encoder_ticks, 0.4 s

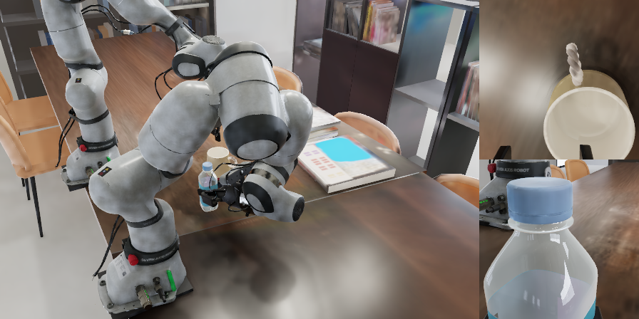R joints -67 40 55 -155 38 127 -155, 242 -93 78, -35 91 -24, 93 36 -1, 59. L joints -22 -8 -9 -149 7 143 32, 389 84 147, 9 4 -100, -93 -36 -10, 49. Camera -182 -1075 838, 41 75 -52, 88 -48 0
1284,2498,2670,287,2478,3488,284,59,1793,1958,1946,356,2123,3679,2415,49

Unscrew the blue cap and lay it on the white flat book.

1253,2520,2690,274,2458,3525,298,20,1733,1904,1930,388,2061,3581,2538,54
